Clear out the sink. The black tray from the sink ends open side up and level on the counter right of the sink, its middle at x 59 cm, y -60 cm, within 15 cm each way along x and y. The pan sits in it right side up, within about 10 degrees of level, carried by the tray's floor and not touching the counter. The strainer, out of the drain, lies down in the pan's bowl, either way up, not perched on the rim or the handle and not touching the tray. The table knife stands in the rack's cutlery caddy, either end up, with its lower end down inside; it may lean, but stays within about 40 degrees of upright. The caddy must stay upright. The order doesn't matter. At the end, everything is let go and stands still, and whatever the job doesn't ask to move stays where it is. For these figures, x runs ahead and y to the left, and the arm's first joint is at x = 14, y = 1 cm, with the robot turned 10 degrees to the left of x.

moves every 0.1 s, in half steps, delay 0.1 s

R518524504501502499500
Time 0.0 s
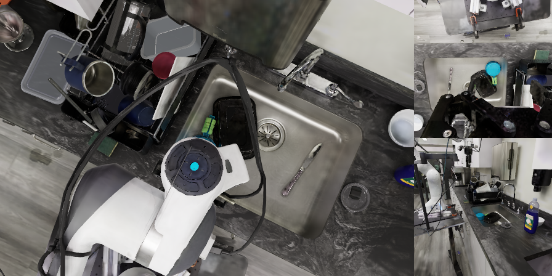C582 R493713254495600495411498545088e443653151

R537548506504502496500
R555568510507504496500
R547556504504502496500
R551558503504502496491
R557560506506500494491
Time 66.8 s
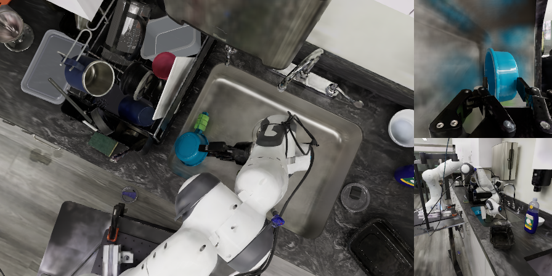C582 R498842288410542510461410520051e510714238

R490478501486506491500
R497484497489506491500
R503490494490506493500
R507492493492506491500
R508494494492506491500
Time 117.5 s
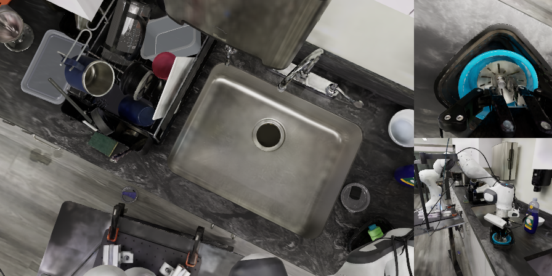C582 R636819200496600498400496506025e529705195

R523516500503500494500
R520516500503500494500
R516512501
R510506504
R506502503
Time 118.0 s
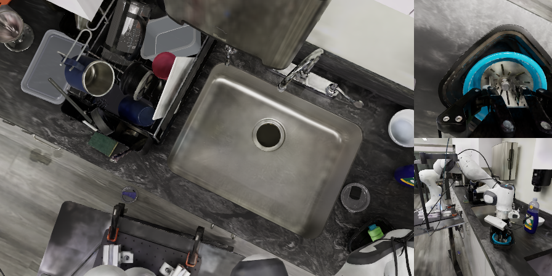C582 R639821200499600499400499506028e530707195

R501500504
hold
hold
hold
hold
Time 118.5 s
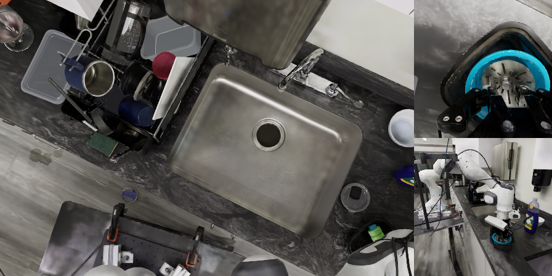C582 R640821200499600500400499506028e530707194

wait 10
R497456497
R496414499
R484374507
R466348514
R433346527500500506500
R409356537499502507500
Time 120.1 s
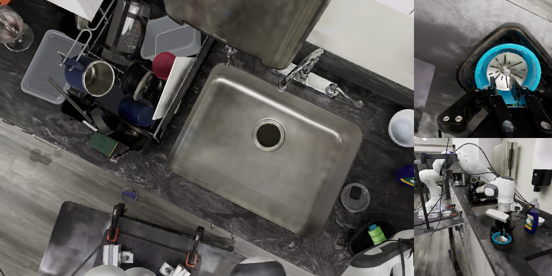C582 R642807202503600501400503505028e527699195

R391368544497502508500
R381376545497504508500
R400410527497506508500
R425442507496508507500
R448472490496508507500
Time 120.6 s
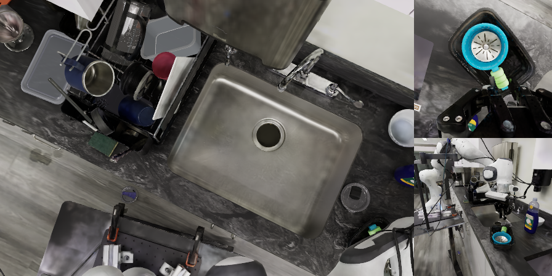C582 R630786212502600502400502502028e517681197

R463488483496508507500
R473492484494508506500
R480490489496508504500
R483486494497506503500
R487484499
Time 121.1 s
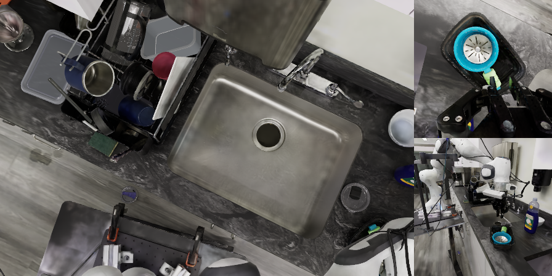C582 R626786210500600501400500504028e515677197

R492488500
R497494500
hold
R501504499
R503506500
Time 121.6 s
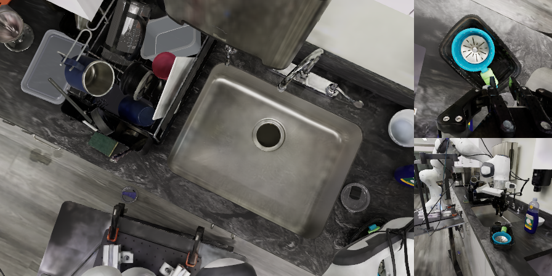C582 R624783210499600500400499506028e513675197

R503504500
R506504500
R506502500
R506502500
R506502500
R506502500
R506502500
R506502500
R506502500
R506502500
R506502500
R506502500
R506502500
R506502500
R504502501
hold
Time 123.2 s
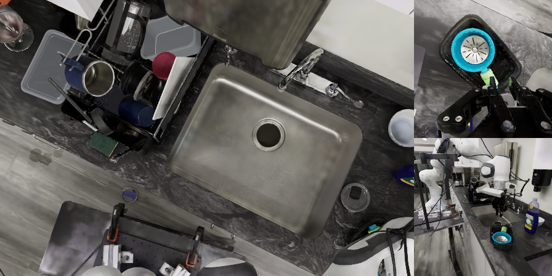C582 R625784210499600500400499506028e513676197

done
